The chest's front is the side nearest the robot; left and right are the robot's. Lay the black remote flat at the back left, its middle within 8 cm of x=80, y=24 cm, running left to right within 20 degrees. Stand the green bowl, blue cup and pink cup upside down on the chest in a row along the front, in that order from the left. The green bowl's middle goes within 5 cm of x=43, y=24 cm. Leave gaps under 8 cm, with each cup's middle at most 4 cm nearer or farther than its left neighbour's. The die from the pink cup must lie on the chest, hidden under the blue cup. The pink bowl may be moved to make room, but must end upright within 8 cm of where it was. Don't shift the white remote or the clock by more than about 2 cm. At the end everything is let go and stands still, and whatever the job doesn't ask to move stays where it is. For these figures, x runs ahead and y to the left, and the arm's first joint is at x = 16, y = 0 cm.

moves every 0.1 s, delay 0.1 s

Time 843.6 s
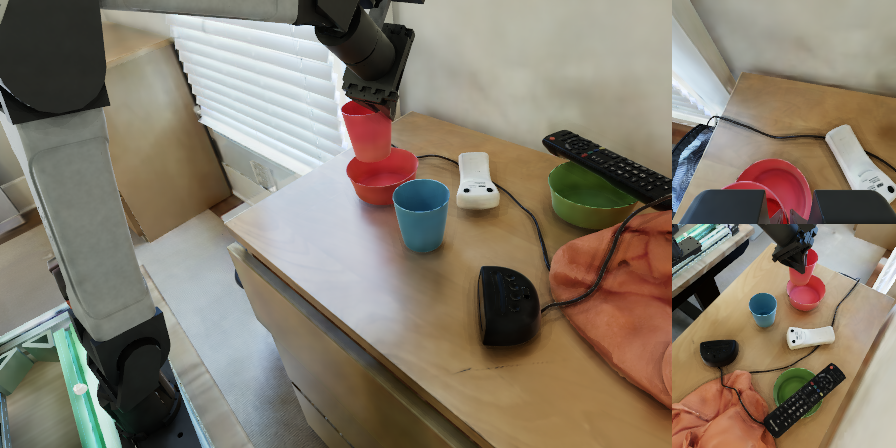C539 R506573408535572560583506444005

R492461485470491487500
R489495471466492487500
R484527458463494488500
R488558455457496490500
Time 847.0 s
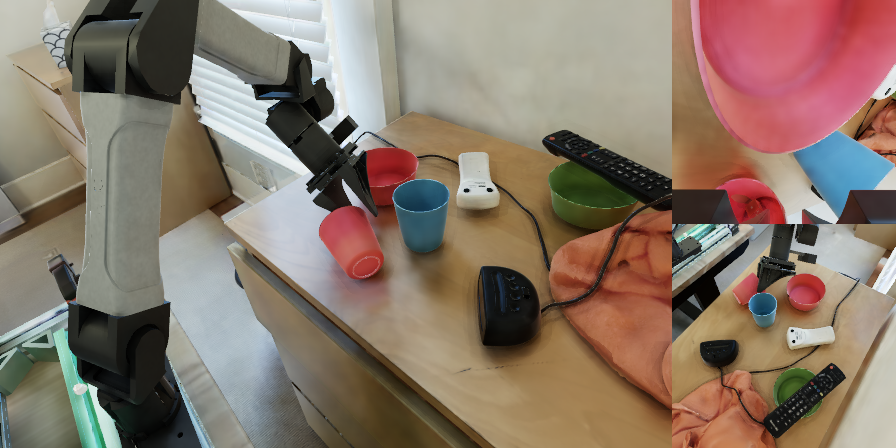C539 R495600379558572463579438503027

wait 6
R496494510501500500500
R493488519
R492482529504500500500
R492478534507501499500
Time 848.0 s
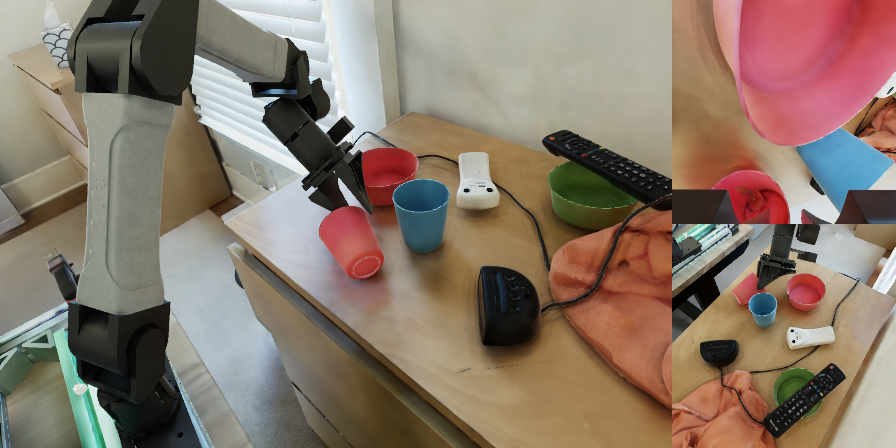C539 R493598380558572461579439506027

R499457523512500500507
R506439512516498502507
R510437497522493509524
R512437489528487513520
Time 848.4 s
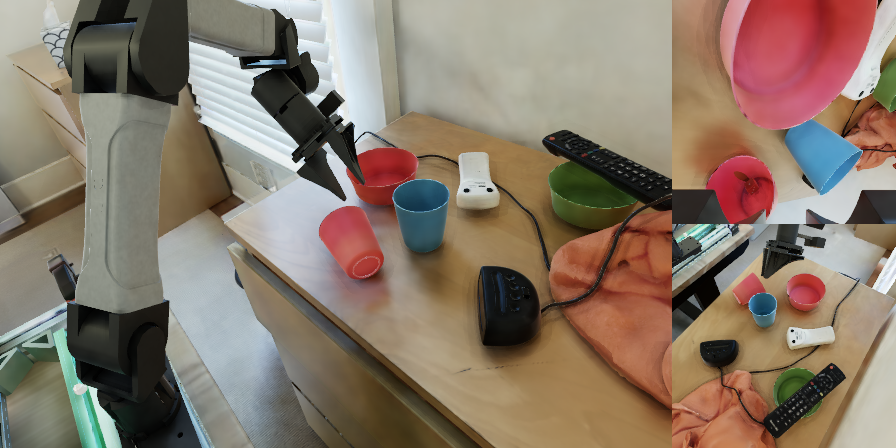C539 R491588385557575466580440504040

R511446482530483517525
R505460479526478521512
R499477487525474522512
R494486494526472522500
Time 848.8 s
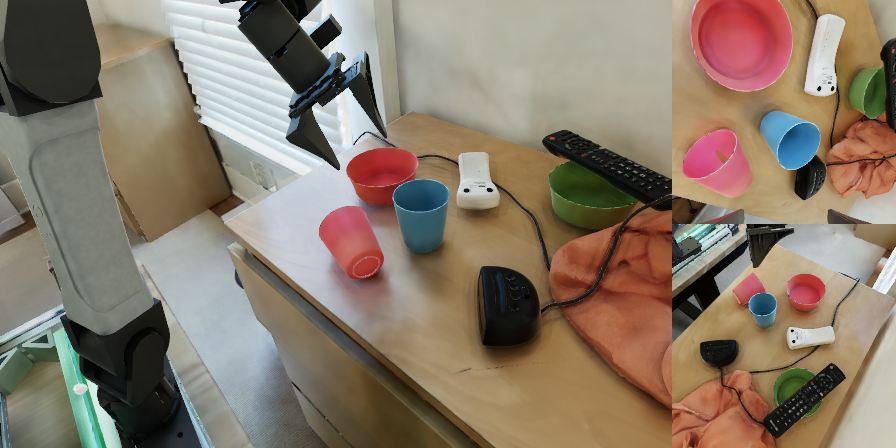C539 R496572379551586494586449495072

R489493500528472521500
R486496504530472520500
R484496506531472520500
R483494507532472519500
